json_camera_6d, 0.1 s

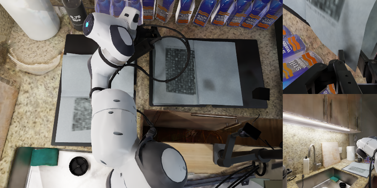R 65 -235 905, 67 -6 74, -69 31 66, 19. Camera 850, 2 -28 -96
{"arm": {"position": [0.065, -0.235, 0.905], "rotation": [0.271, 0.948, -0.167, -0.688, 0.312, 0.655], "gripper": 0.019}}

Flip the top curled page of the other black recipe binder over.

{"arm": {"position": [0.084, -0.240, 0.860], "rotation": [0.237, 0.962, -0.132, -0.739, 0.267, 0.618], "gripper": 0.008}}
